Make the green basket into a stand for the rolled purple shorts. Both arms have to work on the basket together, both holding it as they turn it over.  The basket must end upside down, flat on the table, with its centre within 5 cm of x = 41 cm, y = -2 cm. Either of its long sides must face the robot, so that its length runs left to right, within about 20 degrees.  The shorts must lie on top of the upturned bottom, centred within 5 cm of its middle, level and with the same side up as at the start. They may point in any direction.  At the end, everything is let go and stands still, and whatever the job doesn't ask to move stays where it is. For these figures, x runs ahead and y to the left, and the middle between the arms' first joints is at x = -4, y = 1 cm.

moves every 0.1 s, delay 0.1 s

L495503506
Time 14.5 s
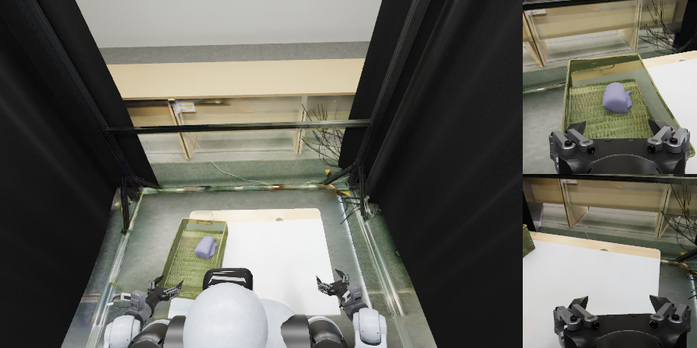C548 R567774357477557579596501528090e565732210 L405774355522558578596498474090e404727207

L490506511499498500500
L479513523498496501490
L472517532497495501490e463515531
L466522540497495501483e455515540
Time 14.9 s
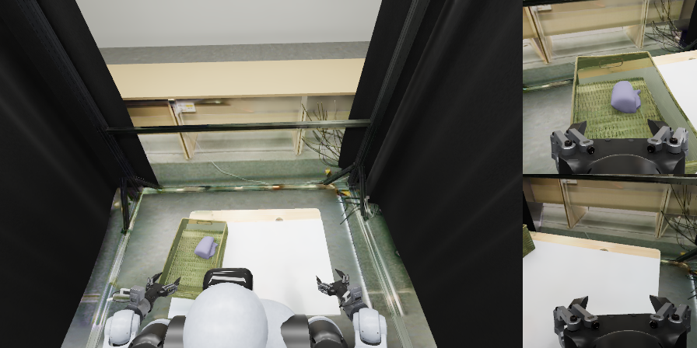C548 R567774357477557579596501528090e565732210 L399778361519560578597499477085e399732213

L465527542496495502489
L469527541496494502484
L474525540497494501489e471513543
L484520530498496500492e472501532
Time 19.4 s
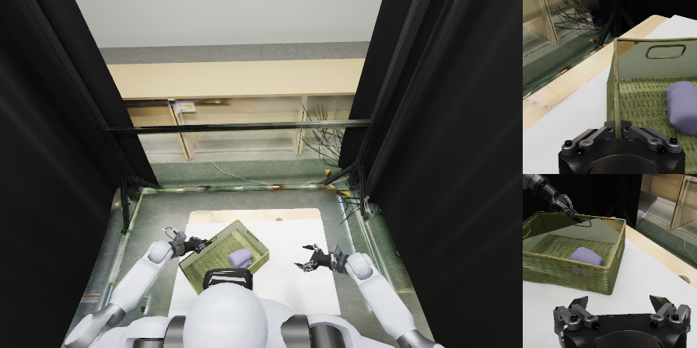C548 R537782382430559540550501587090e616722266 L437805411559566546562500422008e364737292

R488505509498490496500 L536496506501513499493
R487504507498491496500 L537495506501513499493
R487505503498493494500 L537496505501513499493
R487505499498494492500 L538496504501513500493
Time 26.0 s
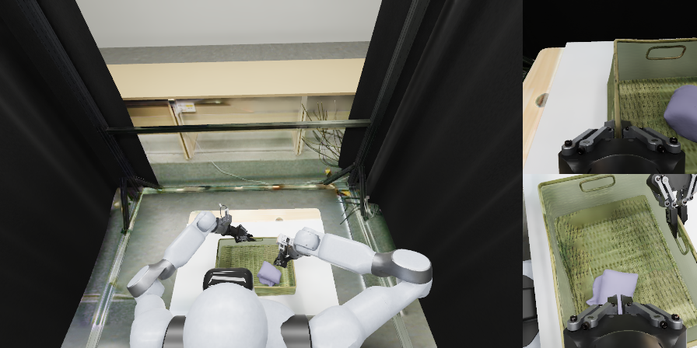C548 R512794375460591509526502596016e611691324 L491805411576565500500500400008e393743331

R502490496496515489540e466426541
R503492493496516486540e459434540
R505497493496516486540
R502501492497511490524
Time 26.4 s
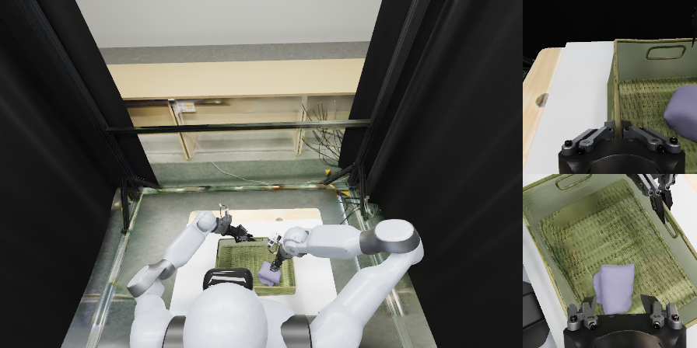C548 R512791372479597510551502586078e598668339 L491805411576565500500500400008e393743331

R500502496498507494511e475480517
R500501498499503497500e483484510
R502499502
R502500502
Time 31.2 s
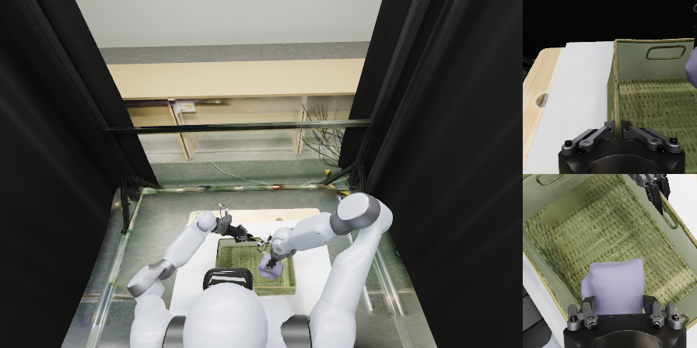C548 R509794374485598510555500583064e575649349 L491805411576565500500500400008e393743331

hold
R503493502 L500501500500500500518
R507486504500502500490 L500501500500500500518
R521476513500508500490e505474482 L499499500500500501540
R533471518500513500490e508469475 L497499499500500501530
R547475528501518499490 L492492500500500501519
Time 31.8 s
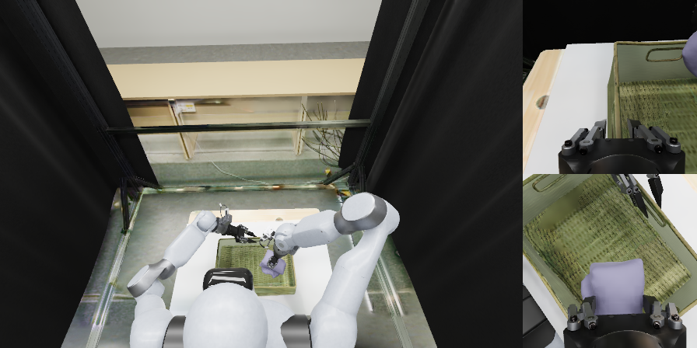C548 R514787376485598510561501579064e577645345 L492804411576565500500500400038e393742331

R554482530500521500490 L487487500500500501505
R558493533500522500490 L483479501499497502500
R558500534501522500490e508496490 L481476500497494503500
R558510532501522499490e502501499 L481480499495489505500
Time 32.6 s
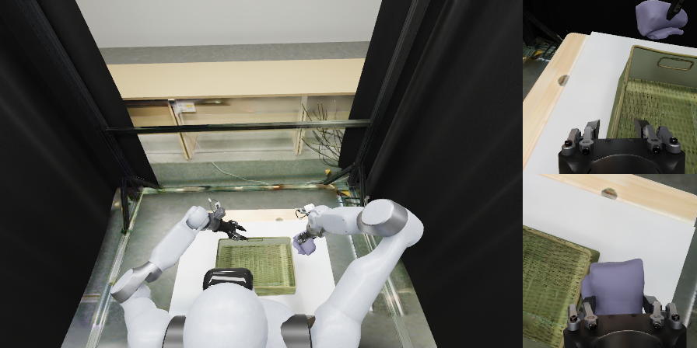C548 R554789400493598517595501532064e586645338 L480791411567574510526490404050e381735327

R538552519500518499490e499539523 L477496493492482510500
R526556511499512499490e496542523 L466503492490478514500e469376534
R518555509499507499490 L456508490487475517500e483385528
R510545504500503500490 L452508490487473517500e495399522
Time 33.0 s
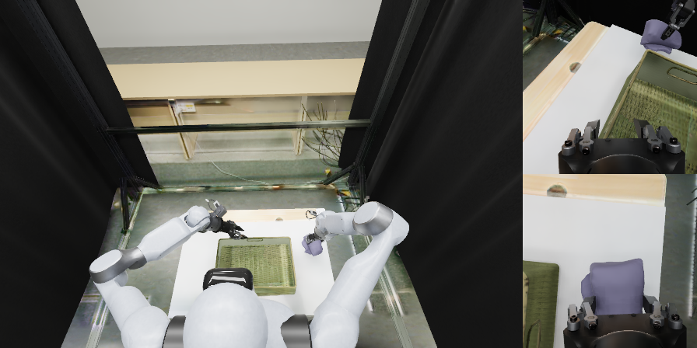C548 R567809406497598518599501511064e586660346 L478787410560579516545483412050e371710335

R505534503 L450507492488473517500e503416516
R502519501 L454505492489475516500e508435511
R501509501 L464502492490479514500e512454510
R501503502500500500527 L473501493491481511500
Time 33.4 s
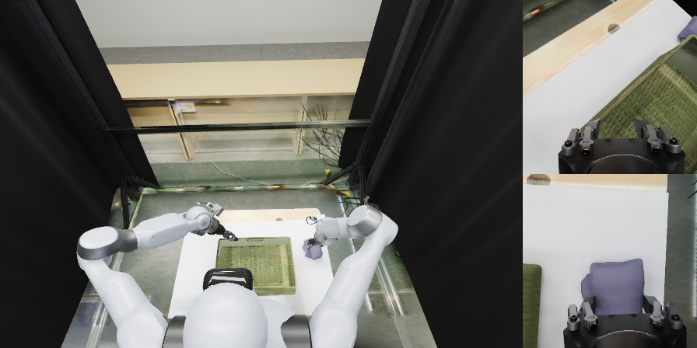C548 R569821407497598518600501509064e585670350 L462788406536592518578481440050e372680341

R500502501500500500527 L475502493492482511500
R500502500500500500523 L476504492492482510500e514479509
R501502499499500500507 L478504493491482510500e518475511
R500494498 L475504497492482510500
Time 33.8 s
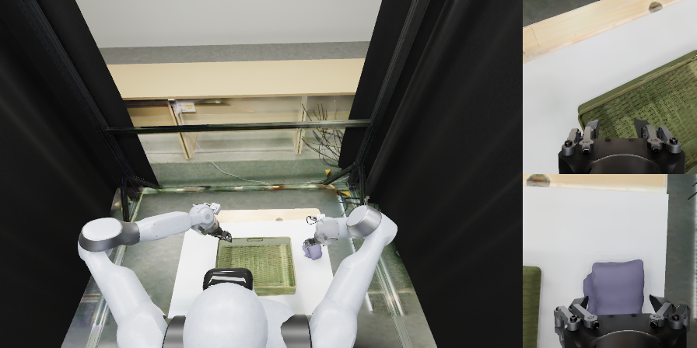C548 R569821408497598518600501509089e585669350 L455789403521597513592485463050e376673344

R499485499 L475505498493481510500
R495466498499501499500 L477509498493481510500
R492454495497502499500 L481510498493483509500
R480448494495502500500e503466485 L485509500495488507500
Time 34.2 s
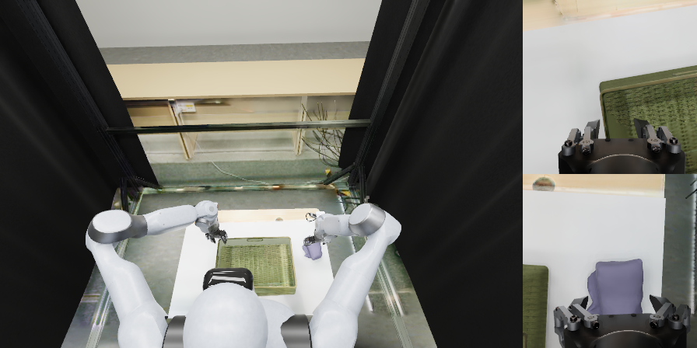C548 R567812407498599516600501508090e585664348 L447791401506600505599495490050e382669348

R473449492494503500500e499469487 L489508501496491505500
R458458492494503501482 L496506501498495502500e486537497
R450466492494502500482 L502505499499498498500
R448483492494502500469
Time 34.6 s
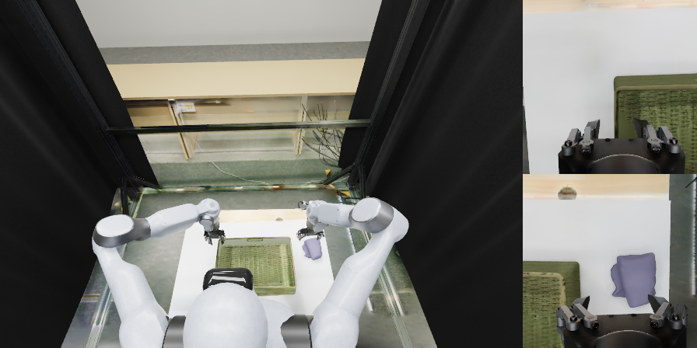C548 R554794403499600507600501503080e584653345 L443793401500600501600500501050e381678349

R449495494495502500479e503523509 L498501500
R463504495496501499483e526545504 L497501500
R470507497497501502493 L497501500
R484504500 L498501500e497508498
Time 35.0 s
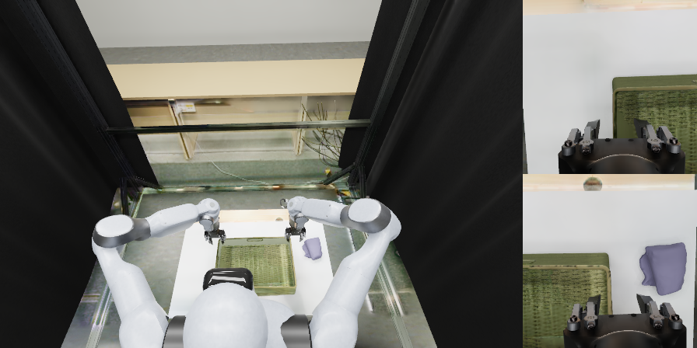C548 R536792401501600501600499501051e584660348 L443793401500600501600500500050e381678349

R494502499 Le497508499
hold
hold
hold
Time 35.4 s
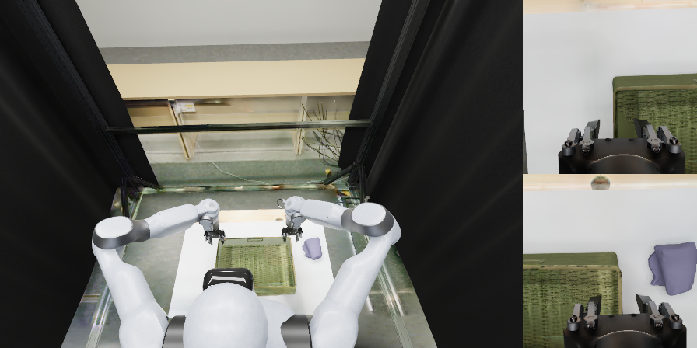C548 R535792401499600501600501500051e586665348 L443793401500600501600500500050e380680348

hold
hold
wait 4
R500509501500500500495 L500510500
R500519501500500500495 L500519500
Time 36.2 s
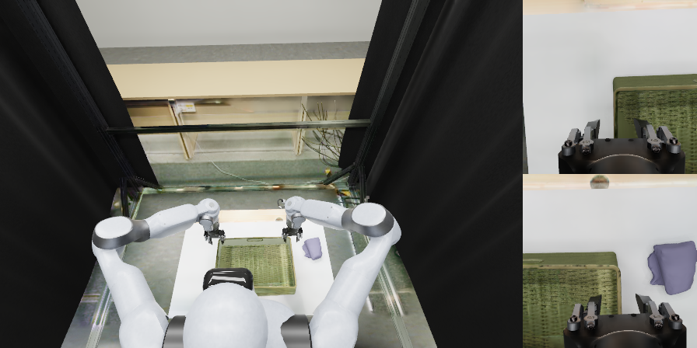C548 R535793401499600500600501500050e586667349 L443794402500600501600500500050e381681349

R499530500500499500491 L500530498499499500490
R499535500500499500493e499530507 L500536498499499500490
R499526499500500500495e502526504 L499527499500499500493e501524500
R499516500 L500516499e499520498
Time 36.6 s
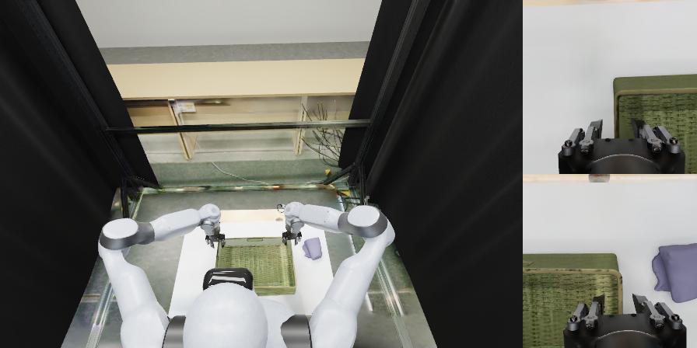C548 R535804401500600500600500501041e585673351 L443805401500600500600500500042e382686350

R499509503 L502510501
R499506501500500500460 L501505501500499500460
R498502500500500500460 L501502500500500500460
R498500501500500500472 L502500501500500500472
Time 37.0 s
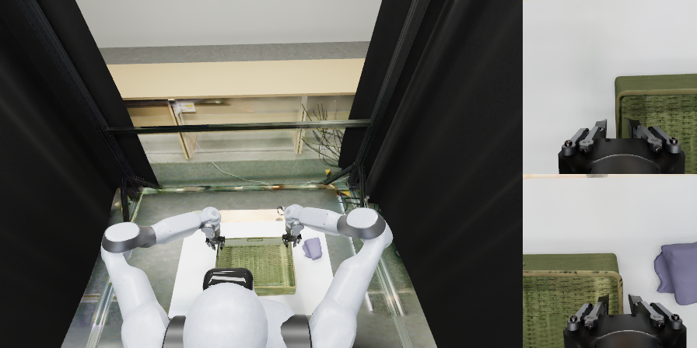C548 R535807401499600500600501501019e585677351 L442808401500600500600500501019e381691349

R499500501500500500492 L501500501500500500491
R500500501500500500494 L500500501500499500494
R500500501500500500494 L500500501500499500494
R500500501500500500494 L501500501500499500494
R500494501502500500494 L501494501503500500494
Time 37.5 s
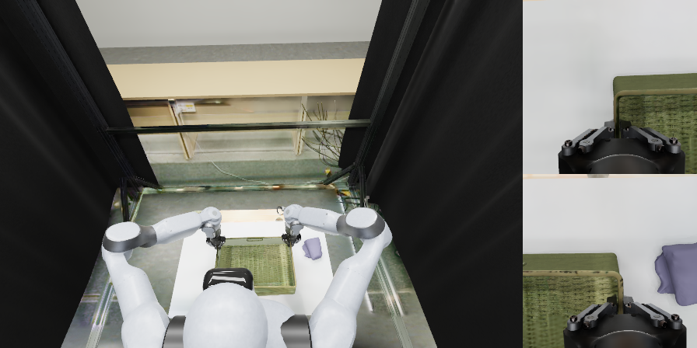C548 R535807401500600500600500501008e585676351 L443808401500600500600500500008e382691349

R500489502505500500494 L500489502505500500494
R500477504509500500494e521494483 L501478505509500500494
R500469506512500500494e527493477 L502469506512500499494
R499465508515500501494 L501464508516501499494e477495481
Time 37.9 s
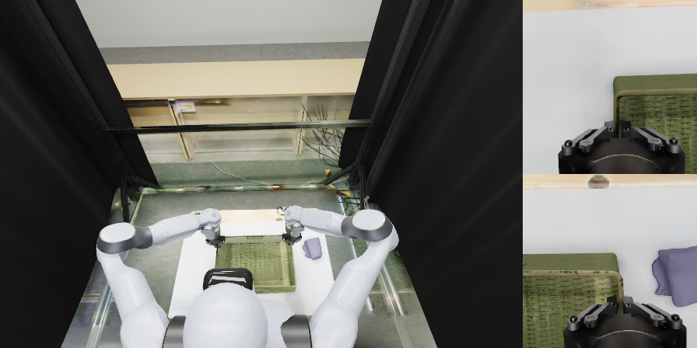C548 R535802402500600509600500501008e590675348 L443803402500600509600500501008e378689347

R499464507517500501494 L501464509517501500494e477499480
R501467506517500500494 L503468508517500500493
R501470507517499500493 L503471507517500499493
R500474507515499500493e518504480 L502474506515501499493
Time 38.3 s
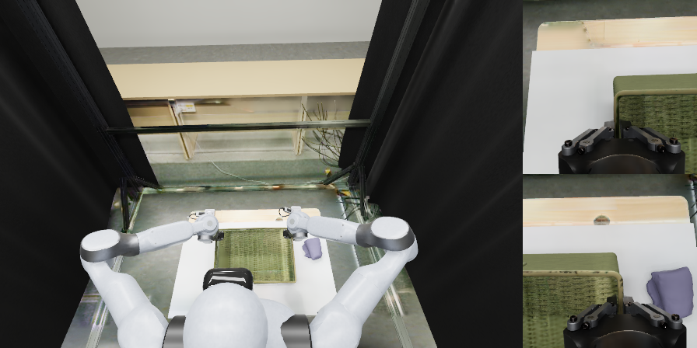C548 R535787407499593536600501501008e600672338 L443788407499593536600500501008e370687340

R500476506514500500493e516507482 L502477506514501500493
R499483505510501500493 L501483505511500500493
R499490502506500500493 L501489502507500500493
R499494502504500500493 L501494502503500500493
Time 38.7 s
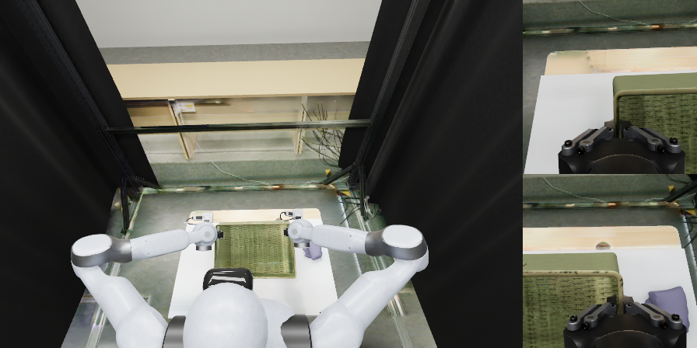C548 R535781409499587549600501501008e605673333 L443781409499587549600501500008e367686336

R500497500 L501496501e499504498
R500498500 L501498501e499504498
L501499501
L501499501
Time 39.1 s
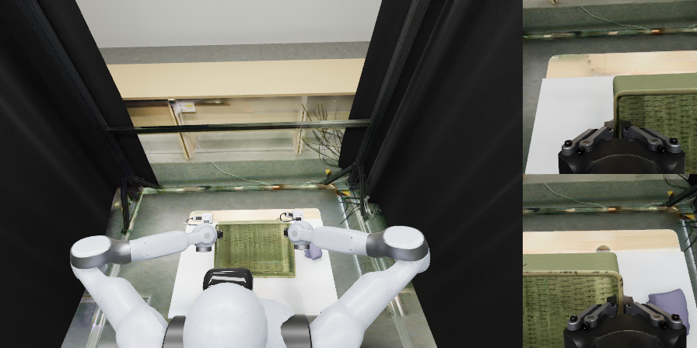C548 R535780409499586550600501500008e605673332 L443781409499587550600501501008e366687336

R500498501 L501498501
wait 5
R500497502502500500494 L501497502503500500493
R500494504505500500494 L501494504506500500493
R500488506511500500494 L501489506511500500493
R500485507515500500494 L501485507515500500493
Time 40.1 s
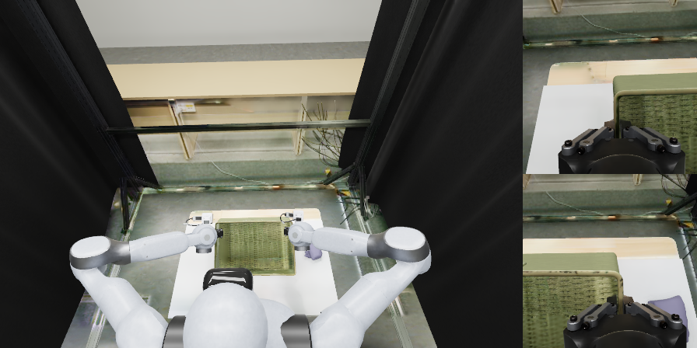C548 R535777411499582557600501501008e606673331 L443778412499583556600501500008e366687335

R499486507516500500494 L501486506517500499494
R499488507517500500494 L501488506517501499494
R500491507517500500494e506518495 L502490507518501500494
R501493507517500500494e505521497 L502492507518500500493e500519498
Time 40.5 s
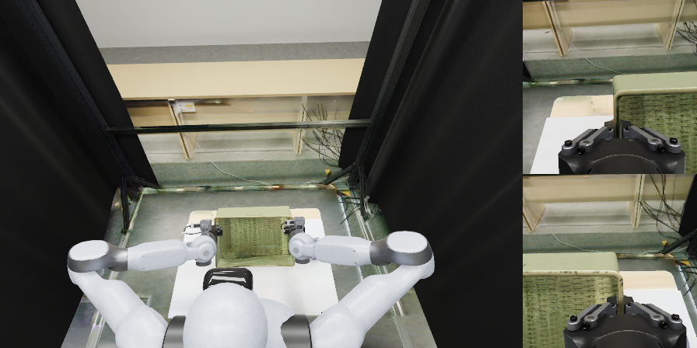C548 R535770416499565576600501501008e608676329 L443770417499565576600501500008e364690333

R501496507517500501494 L502496507517500499494e501523499
R501498507518500500494 L502498507517500499494
R500502508518500500493 L501502507518500499493
R500506508517500500493 L501505507518500500493
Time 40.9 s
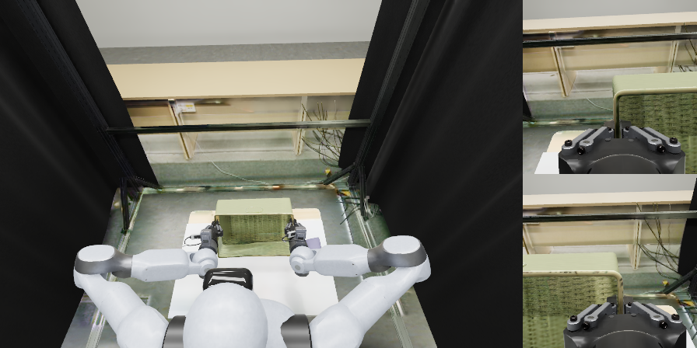C548 R536765421499538593600502501008e607686331 L444765422499538592600501500008e366698333

R500509507517500499493e493537508 L501509507518500500493
R500511508517500499493e494545503 L501510507518501500493e510536499
R500515506517500500493 L501513506517501500493e509543493
R500514506518500500494 L500514505518500499493
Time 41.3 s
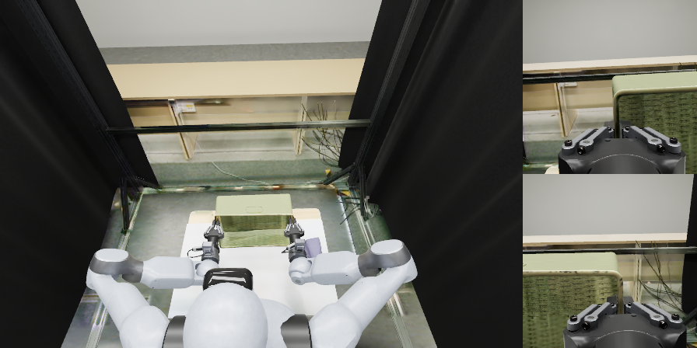C548 R536767424499515599600501501008e604698333 L444766425500515599600502500008e370708334

R500515505518500500494e488552496 L500515503518500499493
R500516503518500499493e489558487 L500517502518500499493e516548486
R501517498518501500493 L502517498518500500493e516553478
R500517496518500500493 L500518494518500499493
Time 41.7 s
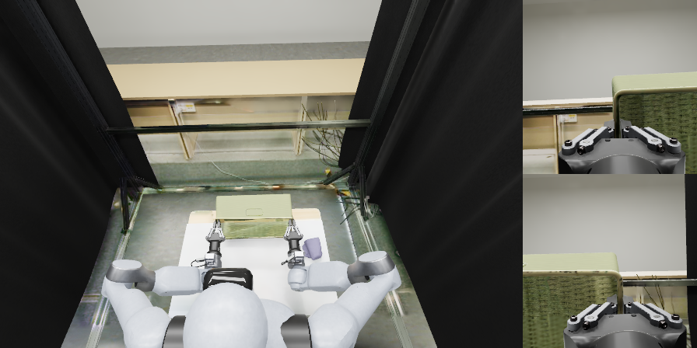C548 R535770426498487599600501502008e599718330 L444770426500487599600502500008e376725331

R501516489515501500506e489578433 L501516488515500499506
R504517483512501500500 L503515483513501500500e515538475
R504517477506501500500 L504515476507501500500e505533467
R505519471 L503518470
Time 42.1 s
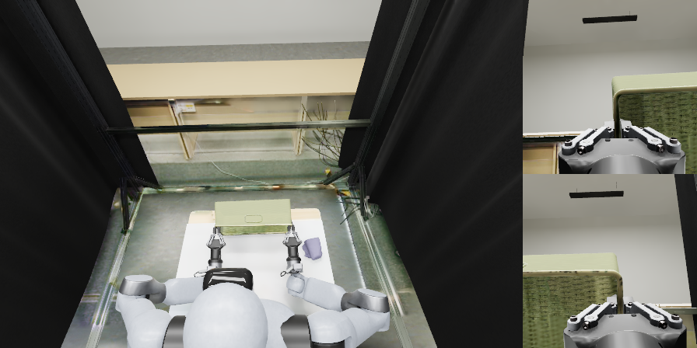C548 R535775421497467594600501503008e595745308 L443774421499467594600502501008e382740323

R502517467498501501500 L502516466497501499500
R501516466495501501500 L501515465495500500500e490512465
R499512477496500501500 L500513475495500500500e492512467
R499517476494500500500e502503475 L500518474494500499500
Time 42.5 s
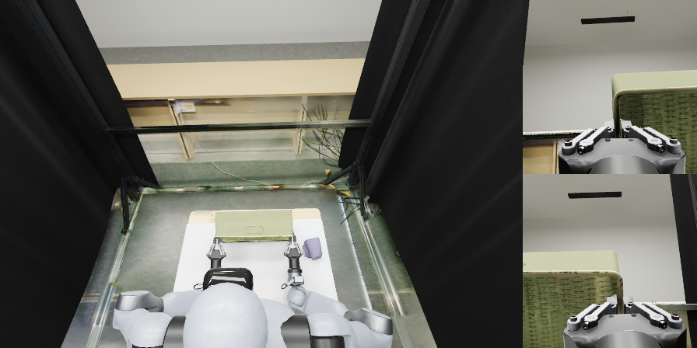C548 R536779410498468595600501502008e595750294 L444778410500468595600502500009e380746312

R498521470492500500500e502502469 L499521470492500500500
R499522471492500500500 L500522470492500500500e494509467
R499523473492500500500 L501524471492500500500e495510462
R499526471490500500500 L499527469490500499500
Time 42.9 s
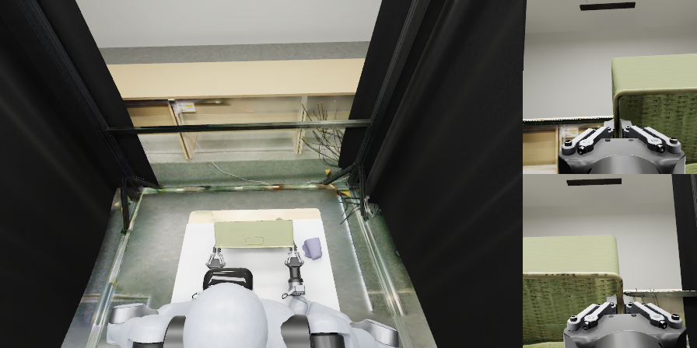C548 R536785401498476597600501502008e596750285 L444784401500476597600502500009e377749302

R498524475491500500500 L500524474491500500500
R498526477492500500500e499501479 L500525476492500500500e498506470
R499530476491500500500e497502476 L501529475491500500500e501509463
R499527479492500501500 L500526478492500500500
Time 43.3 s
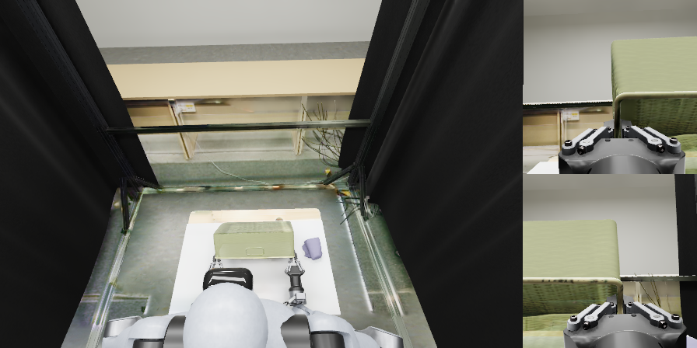C548 R536793392498486599600501502009e598749280 L444792392500486599600501500009e376751292

R498526482492500501500 L500525482493500500500
R498530482492500500500 L500530482492500500500e504506475
R498526484493500500500 L500526484493500500500e505507473
R498527485493500500532e494504484 L499526484493499500532
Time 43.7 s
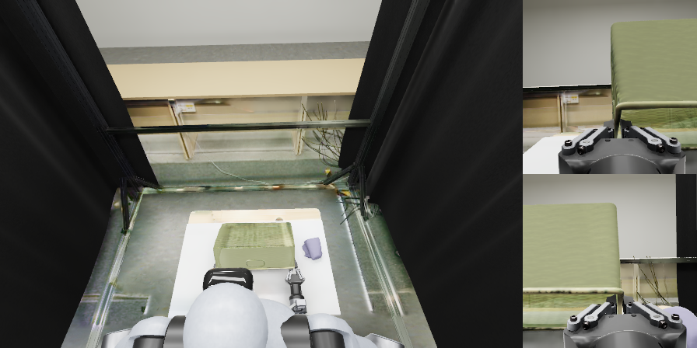C548 R536802386499495600600501501009e597749275 L444802386501495600600501499009e377753283

R498530485492500500532e493505482 L499529485492499500532
R500535481490500500535 L501533482490500500534
R500532483489500500518 L502532481489501500517e503502480
R498529481488500500508 L502529479489501500508e501501478
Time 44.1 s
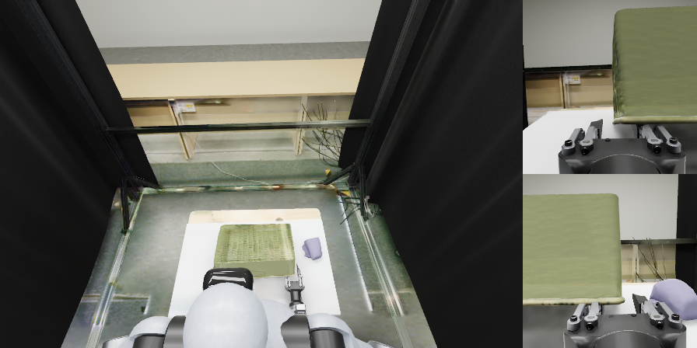C548 R537813380499506600600501501045e596750270 L444813381500506600600501500045e378754278

R497527478488499500500e500497483 L499527477488499500500
R497521474489499501500e500495478 L502520474489500500500
R500517470490501501500 L502515470491500500500
R498509465493500501500 L503511463493500499500e496494477
